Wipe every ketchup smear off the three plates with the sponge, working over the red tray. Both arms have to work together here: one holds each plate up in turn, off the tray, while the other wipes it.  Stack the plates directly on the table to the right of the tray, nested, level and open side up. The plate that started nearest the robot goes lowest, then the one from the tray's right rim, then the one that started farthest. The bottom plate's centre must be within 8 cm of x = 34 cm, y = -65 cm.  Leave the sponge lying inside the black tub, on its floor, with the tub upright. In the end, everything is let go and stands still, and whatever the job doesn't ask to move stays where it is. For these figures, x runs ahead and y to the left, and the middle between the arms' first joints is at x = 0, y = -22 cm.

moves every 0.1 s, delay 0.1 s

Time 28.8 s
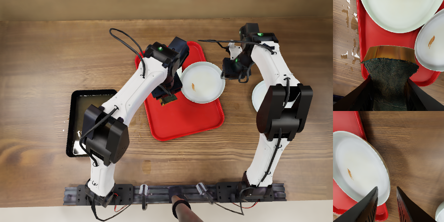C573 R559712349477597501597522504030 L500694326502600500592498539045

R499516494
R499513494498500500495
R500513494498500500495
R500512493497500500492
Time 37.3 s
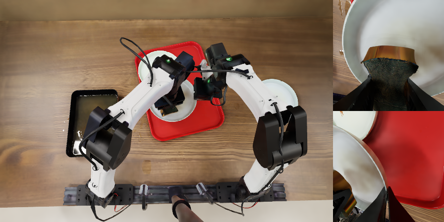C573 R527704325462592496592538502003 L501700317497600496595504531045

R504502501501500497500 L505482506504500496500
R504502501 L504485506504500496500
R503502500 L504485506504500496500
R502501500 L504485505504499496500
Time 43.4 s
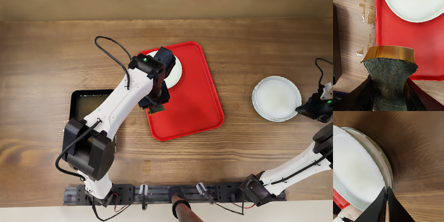C573 R628717317461590521575544451003 L489694317501600499595500531045

hold
R500500500500500500528
R500500500500500500528
R501501499499500500516
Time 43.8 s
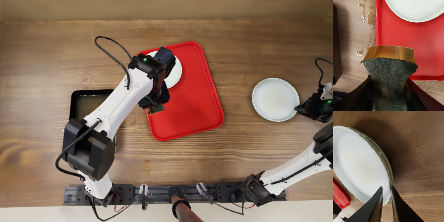C573 R628717317461590521575544451022 L489694317501600499595500531045

R501501499
hold
hold
R503491499
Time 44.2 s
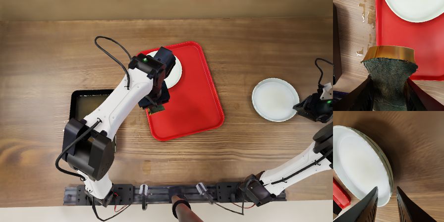C573 R628718317461590521575544451030 L489694317501600499595500531045

R505484498
R511466497
R518452498502500496500
R504455506503497495500
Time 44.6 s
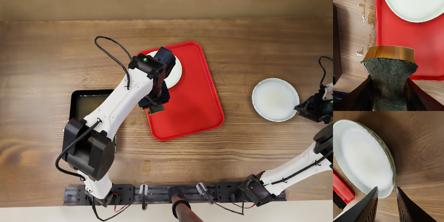C573 R628710314457588518572546449030 L489694317501600499595500531045

R488464514504495493500
R480471514503495494500
R470474517503494494500
R464481516502495495500
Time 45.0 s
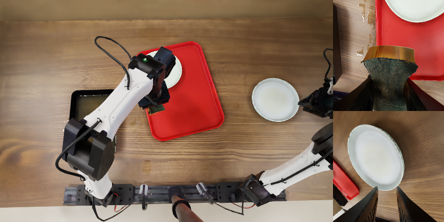C573 R625705318458589519576545453030 L489694317501600499595500531045

R459487516501495496500
R472489512501497497500
R472488512501498497500
R469489514501497496500
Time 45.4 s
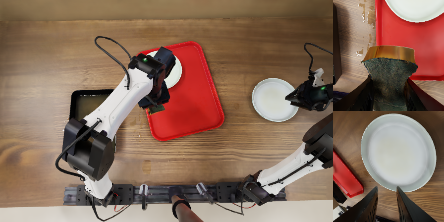C573 R614703322458589515580544459030 L489694317501600499595500531045

R461488517502496496500
R471487513502497496500
R472488512502498497500
R469489514502498497500
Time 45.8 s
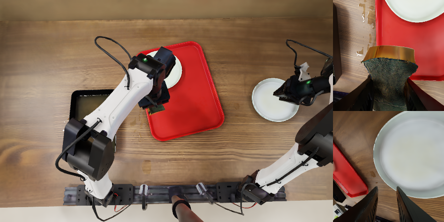C573 R603703326458590512582543464030 L489694317501600499595500531045

R461490516502497497500
R470489512502498497500
R471488512502498497500
R469489514502498497500
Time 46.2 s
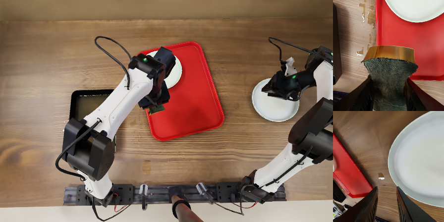C573 R592703331458590510585543468030 L489694317501600499595500531045

R462490517503497496500
R471490513503498497500
R472491512502498497500
R470492513502498497500
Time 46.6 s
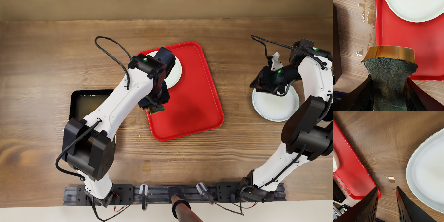C573 R583704335459591508587542473030 L489694317501600499595500531045

R463493517502497496500
R472492514502498497500
R474494517502498497500
R472496522503498496500
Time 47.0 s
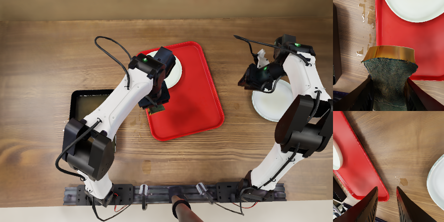C573 R572704337459591505588541477030 L489694317501600499595500531045

R465498525503497496500
R473498518502498497500
R474498519503498497500
R472499522503498497500
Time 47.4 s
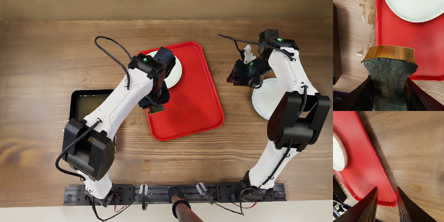C573 R562705342460591503590540482030 L489694317501600499595500531045

R465500525503496497500
R472499519503497497500
R473500518503498497500
R471499521503498497500
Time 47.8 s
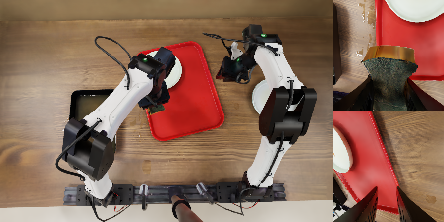C573 R552706346460592501591539487030 L489694317501600499595500531045

R463501525503497497500
R471501518502498497500
R471501516502498497500
R470500519503497497500
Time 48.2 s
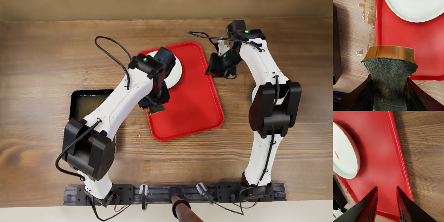C573 R542709352461592500592539492030 L489694317501600499595500531045

R463501521502496497500
R471501513501497497500
R474501513502498498500
R478498513502499498500
